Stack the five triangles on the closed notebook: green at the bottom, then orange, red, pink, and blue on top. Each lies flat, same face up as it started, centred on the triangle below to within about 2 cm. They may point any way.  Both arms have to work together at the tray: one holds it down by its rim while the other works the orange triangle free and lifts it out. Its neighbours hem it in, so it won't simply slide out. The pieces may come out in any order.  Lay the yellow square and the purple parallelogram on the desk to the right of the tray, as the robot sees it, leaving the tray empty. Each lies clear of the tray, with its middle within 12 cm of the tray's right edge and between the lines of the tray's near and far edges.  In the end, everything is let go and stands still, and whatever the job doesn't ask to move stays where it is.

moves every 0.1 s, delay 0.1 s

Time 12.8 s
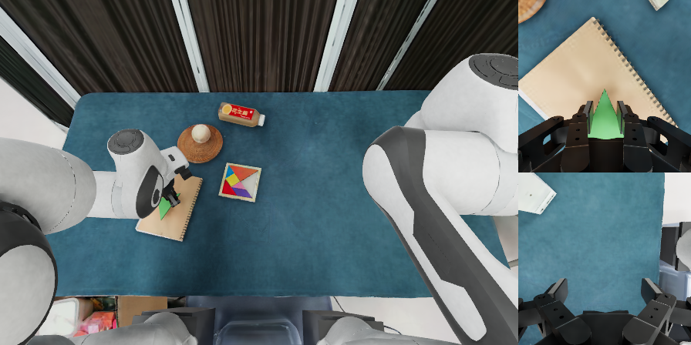C566 R562643302499600497494497400085e557557185 L430706319499600499561500421027e431554249

L500515510
L501514510
L501513510
L501512510
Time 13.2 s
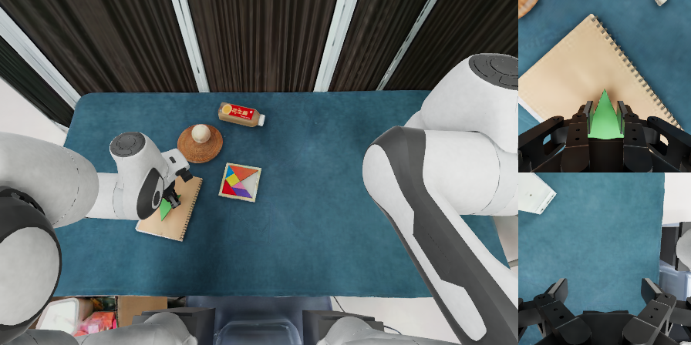C566 R562643302499600497494497400085e557557185 L430709319499600499560500420027e430555252

L501511510
L502509510
L502507510
L502506510
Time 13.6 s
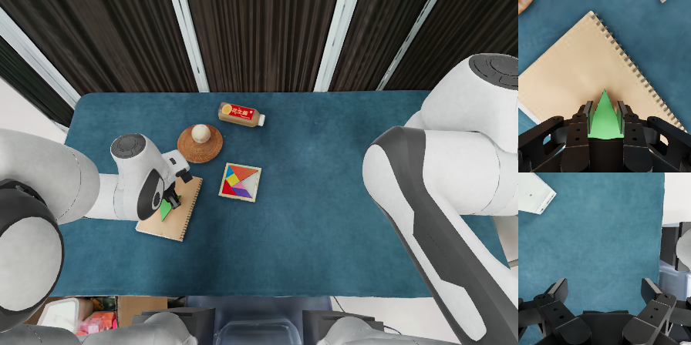C566 R562643302499600497494497400085e557557185 L430710319499600499560499420027e429556254

L502506510
L502505510
L502505508
L502504506
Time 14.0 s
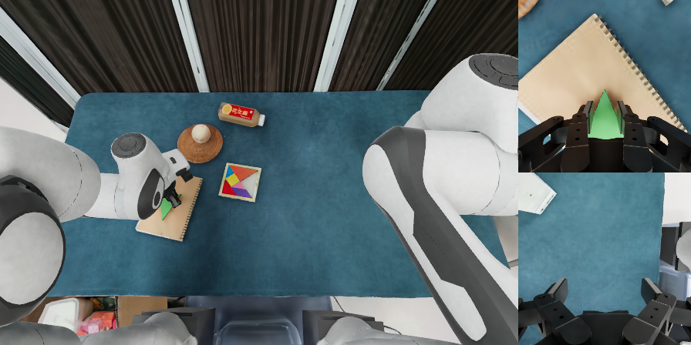C566 R562643302499600497494497400085e557557185 L430711321499600500560500420027e429556255

L502503503
L501501501
hold
hold
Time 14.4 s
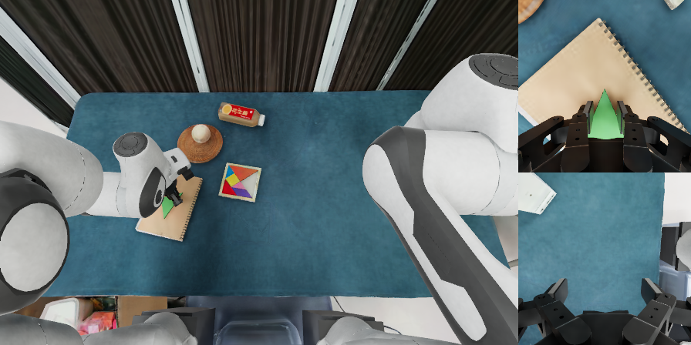C566 R562643302499600497494497400085e557557185 L430712322500600500560500420027e429557257

hold
R492509509502503504460 L500499499500500500522
R484518519504507509460 L500499499500500500522
R479525525505509511460 L500499499500500500522
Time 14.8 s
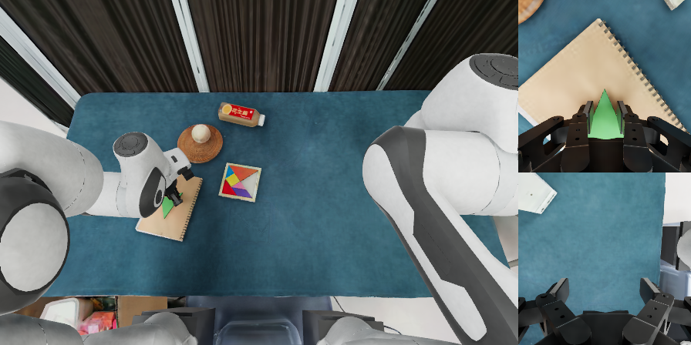C566 R561643304497600500493499400073e557556187 L430712322500600500560500420034e429557257

R476533528504511513460 L500491498500500500515
R473537529504512514460 L500483497500500500507
R472536528504511514460 L500477496
R471536527504512514460 L511469500
